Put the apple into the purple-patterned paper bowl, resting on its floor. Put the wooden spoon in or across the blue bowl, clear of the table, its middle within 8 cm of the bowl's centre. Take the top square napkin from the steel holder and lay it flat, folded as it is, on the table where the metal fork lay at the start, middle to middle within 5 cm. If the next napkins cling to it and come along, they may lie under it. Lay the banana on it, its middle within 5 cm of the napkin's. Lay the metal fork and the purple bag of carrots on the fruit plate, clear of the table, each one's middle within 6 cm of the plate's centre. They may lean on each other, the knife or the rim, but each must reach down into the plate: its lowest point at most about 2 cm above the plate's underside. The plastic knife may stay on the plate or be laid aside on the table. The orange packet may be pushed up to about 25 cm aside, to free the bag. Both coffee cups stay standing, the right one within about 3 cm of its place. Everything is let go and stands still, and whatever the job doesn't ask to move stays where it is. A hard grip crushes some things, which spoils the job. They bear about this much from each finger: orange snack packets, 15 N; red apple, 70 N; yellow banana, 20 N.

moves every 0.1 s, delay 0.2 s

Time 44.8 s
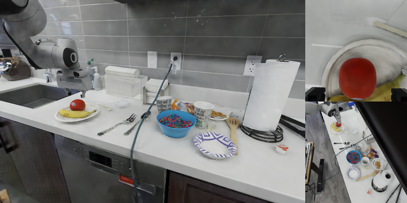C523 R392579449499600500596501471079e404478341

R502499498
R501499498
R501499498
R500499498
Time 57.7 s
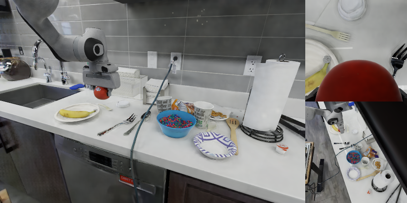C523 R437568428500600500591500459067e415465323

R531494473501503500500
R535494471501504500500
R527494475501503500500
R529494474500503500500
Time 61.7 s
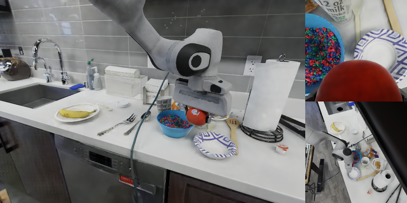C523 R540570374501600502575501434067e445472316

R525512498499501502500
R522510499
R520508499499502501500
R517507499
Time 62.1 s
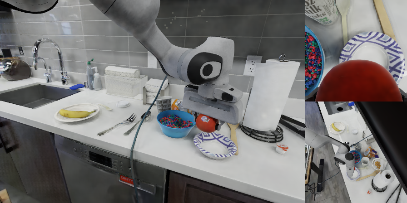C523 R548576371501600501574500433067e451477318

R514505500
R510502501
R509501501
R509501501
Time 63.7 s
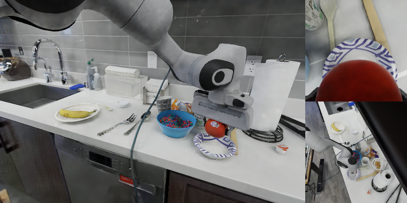C523 R557580370500600501573500432067e457484320

hold
hold
hold
hold
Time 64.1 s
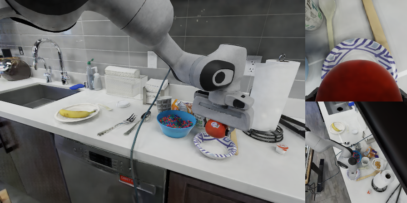C523 R557580370500600500573500431067e457485320

R500501500500503500500
R500503499500505501500
R500509499501511501500
R501514499501516502500
R502521499502520502500
R504525499502522502500
R504520500501517500500
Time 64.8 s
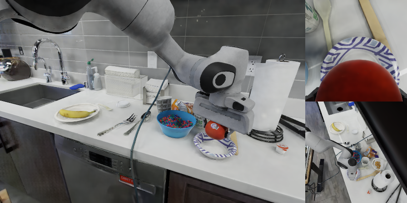C523 R557582370498600502566503425067e458485321

R505518500501513499500
R505515501501510499500
R504514502501509499500
R504510502501507499500
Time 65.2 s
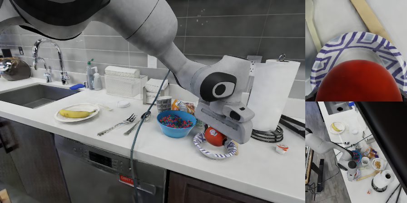C523 R557588369496600504554506416067e459488322

R504510502500505498500
R503510502500504498500
R503510502500504498500
R502510502500504498500
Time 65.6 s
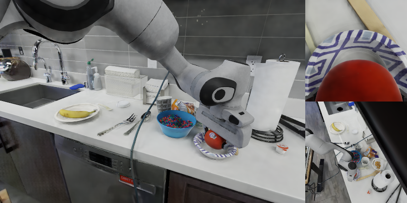C523 R557591369495600505551506414067e460490322

R502509502500503498500
R502508503500503498500
R502506503500503499500
R502504503501503499500
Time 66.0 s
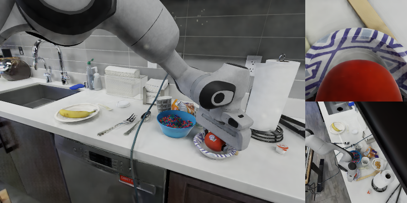C523 R557594369496600504550506414067e461491323

R502502503501503499500
R502501503
R502501503
R501502502
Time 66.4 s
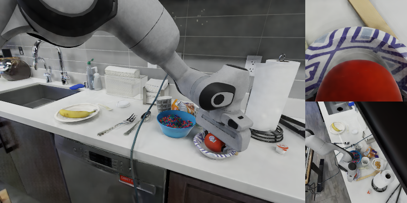C523 R557595369496600505550506413067e461491323

R501502502
R501502502
hold
hold
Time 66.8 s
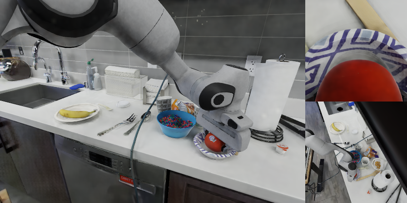C523 R558595369496600505548506413067e461492323

hold
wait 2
R500499499499499499514
R500499499499499499512
R499499499499499500510
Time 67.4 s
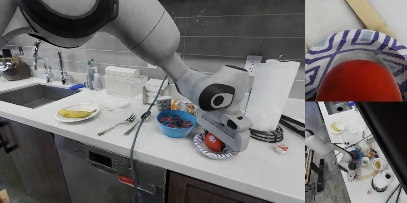C523 R558595370497600506547506412068e462492323

R498500499
R498501498
R498501498
R498501498
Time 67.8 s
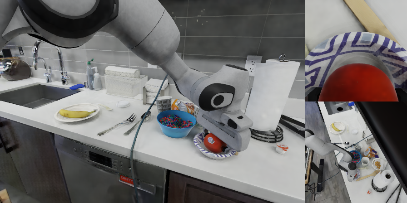C523 R558595370497600506548506412079e462492323

R498501499
R497501499
R498501499
hold
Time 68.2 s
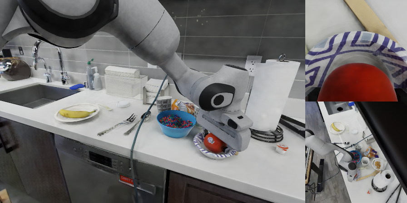C523 R558595370497600505548506413079e462492323

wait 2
R499496500
R500491500
R500480500
R500468500
R495454502
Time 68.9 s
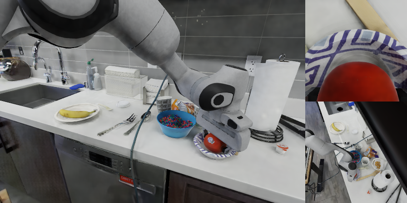C523 R558595369497600505548506413079e461491323

R491445503
R478443508500499499500
R466446512499497499500
R455458514499497499494
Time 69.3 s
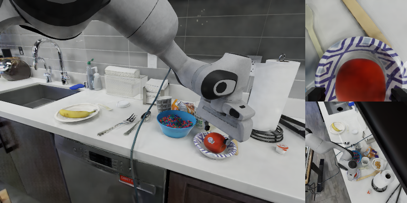C523 R558584371497600505549506413079e459487321

R448468514499497499494
R447476511499497500487
R447484509499497500487
R449488509500497499487
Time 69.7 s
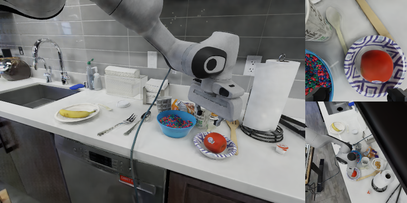C523 R548571377497600504553505415067e451478320

R449491510500497499488
R449494511500497498487
R448496512501497498500
R448497513501497498506
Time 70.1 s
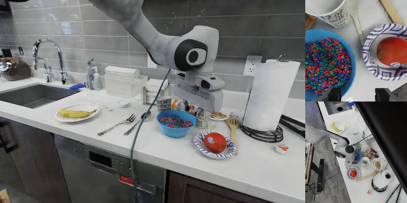C523 R534568382496600502557504418035e443472318

R461497507
R461497507501498498500
R461497508
R455497511501498498500
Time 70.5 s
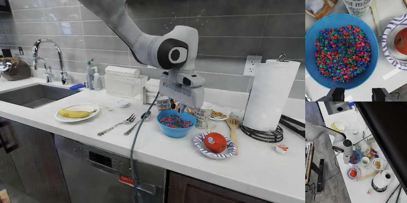C523 R521568387497600501560503420034e437468317

R464497508
R462497509501498498500
R460496509501498498500
R456497511501497498500
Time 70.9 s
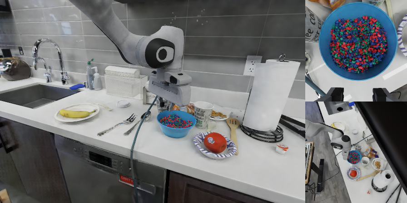C523 R510568391497600501563502422034e433466316

R464497507
R463497508502498499500
R461497508502498499500
R457497510502498498500
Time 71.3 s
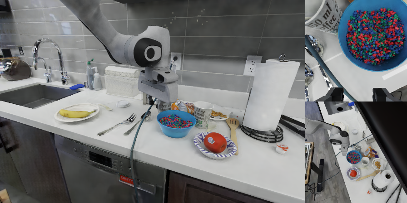C523 R500568396498600500566502425034e429464315

R465497507
R463498508502498498500
R462499509501498499500
R457500511501498499500
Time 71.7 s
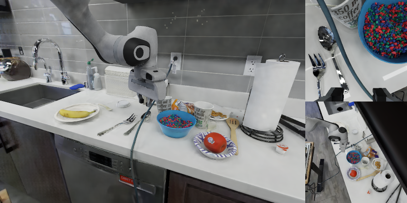C523 R489568400498600500568501427034e426462315

R454503513501497498500
R452507513501497498500
R456509512502497498500
R468507506
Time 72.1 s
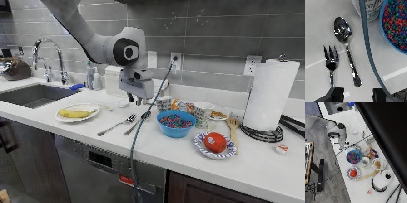C523 R477569405498600499571501429034e423462315

R475507504
R480507502501500499500
R482507502
R483507503501499499500
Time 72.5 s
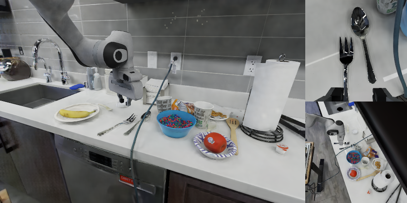C523 R467571408499600499573500432034e421462316

R485507503
R487508503
R489508503
R491508503
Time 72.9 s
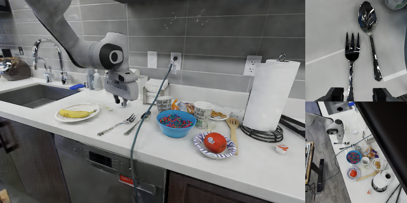C523 R462573410499600499574500433034e420462316

R491508503
R492509503502500499500
R494508502
R496506501
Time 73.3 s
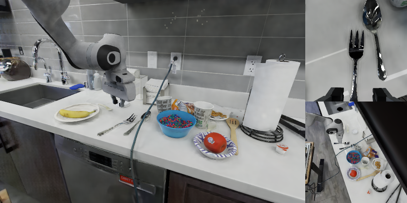C523 R459574410499600499575500434034e419462317

R498505500
R499504500
R499504500
R499504500
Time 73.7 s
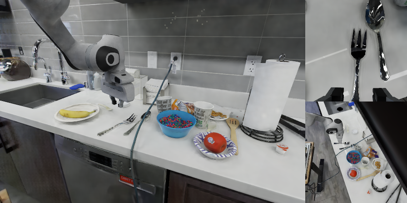C523 R458575411499600499575500434034e419462317

R499504500
R499503500
hold
hold
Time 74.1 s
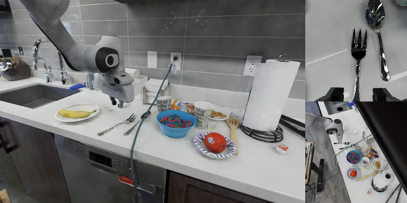C523 R458575411500600500575500434034e419462317

hold
hold
hold
hold
hold
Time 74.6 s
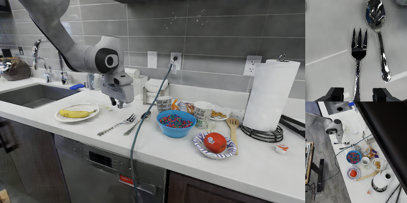C523 R458576411500600501575500433034e419462317

hold
R500503500
R501507500
R501518500499502500500
R502528500
R502538500499503500500
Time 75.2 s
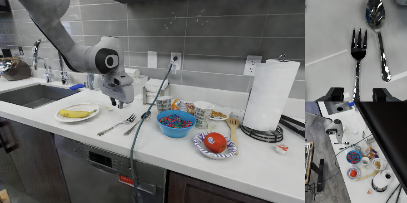C523 R458576411500600501574500433034e419462318

R502542500
R502534500500503500500
R501528500
R501522500
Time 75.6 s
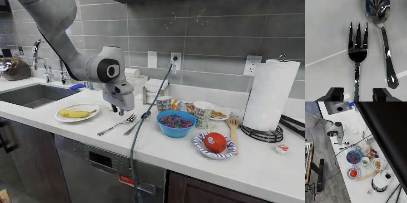C523 R458586411500600500573500432034e421465323

R501518500
R500513500
R500512500
R500510500
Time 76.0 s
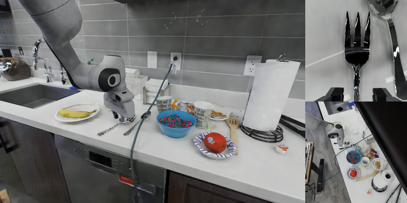C523 R459594411501600500572499431034e423469327

R500510500
R500510500
R500508501
R500508501
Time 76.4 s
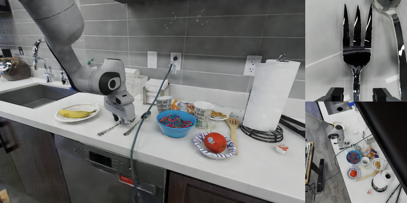C523 R459597410501600500572499431034e423470329

R500507501
R500505501
R500503501
R500502501
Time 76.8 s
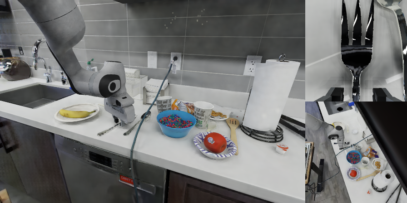C523 R459599410501600500572499431034e424471330

hold
hold
hold
hold
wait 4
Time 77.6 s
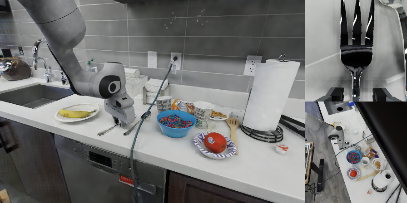C523 R459600410501600500572499430035e424471330

hold
hold
hold
hold
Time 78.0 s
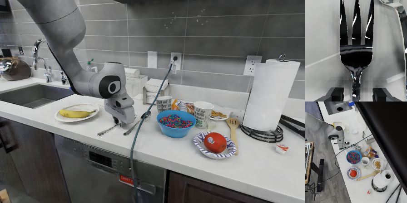C523 R459600410500600500571500430035e424471330

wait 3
R501501501
R501503501
R500505501
R500507501
R500507501
R500507501
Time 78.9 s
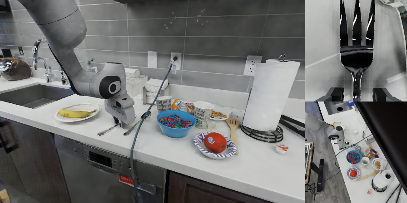C523 R459600411500600500571500430035e424472331

R500507501
R500507501
R500500500
hold
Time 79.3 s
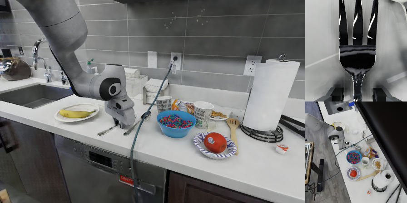C523 R459602411500600500571500430034e425472331

R500499499
hold
R499498498
R499497498
R499496497
R499496497
R499495497
R499493497
R499493497500500500494
R499493497500500500494
R499493497500500500489
R499493497500500500489
R499493497500500500489
R499493496500500500495
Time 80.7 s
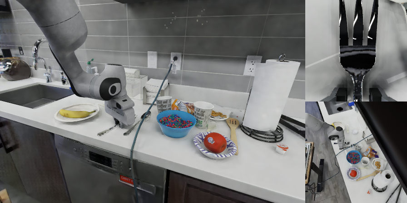C523 R459602411500600500571500430018e424472331

R499494496500500500494
R498496495499500500495
R498498494499500500495
R498499495499500500495
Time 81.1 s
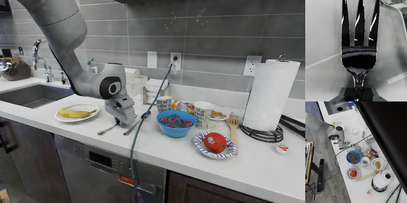C523 R459600411500600501571500430010e424472331

R498500496499500500504
R499500497
hold
hold
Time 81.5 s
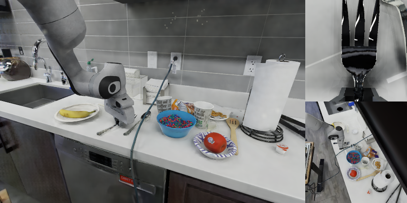C523 R458600410500600500571500430010e424471330

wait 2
R501496501
R500491501
R497480503
R494471505500502500500
R482463511500505500500
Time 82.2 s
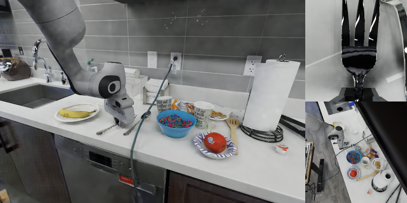C523 R458599410500600500571500430010e424470329

R471458517500508501500
R462464523500511501500
R457472526500512501500
R457481529499512502500
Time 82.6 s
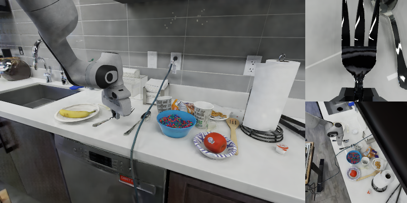C523 R454589412499600499569500427010e420467325

R471491523499509502500
R472496525499509502500
R471499527499511502500
R465500531499512502500
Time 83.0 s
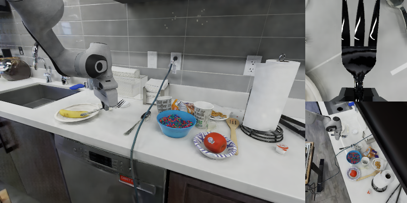C523 R441582417498600499562501421010e416464323

R471502528499510501500
R468505530499510501500
R467508532499511502500
R463509535499512502500
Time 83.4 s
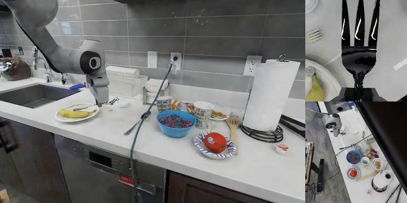C523 R432579421497600499555501416010e413465324

R470510531499509502500
R468510532499510502500
R466510533499511502500
R462509536499512502500
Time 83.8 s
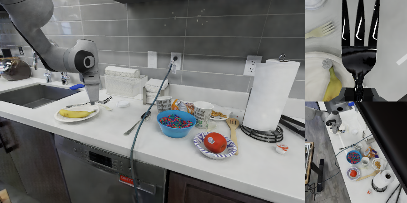C523 R422580427495600499547501412010e411466327

R469508532499510501500
R467509533499510502500
R465509533499511502500
R463509534499511502500
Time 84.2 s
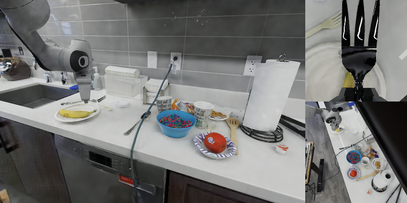C523 R412580433494600499539501408010e408469331

R469509531499510502500
R471510530499509502500
R475510527499508502500
R478510525499508501500
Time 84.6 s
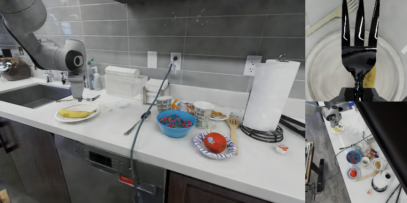C523 R402580438492600499531501405010e406472334

R480509524499507501500
R483509522499506501500
R485508520499505501500
R487508518499505501500
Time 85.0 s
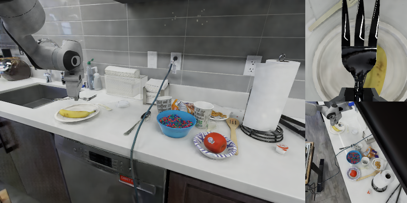C523 R396580442492600499526501403010e404474337

R488508517499505501500
R488509517499505501500
R488509517499505501500
R490509516499504501500
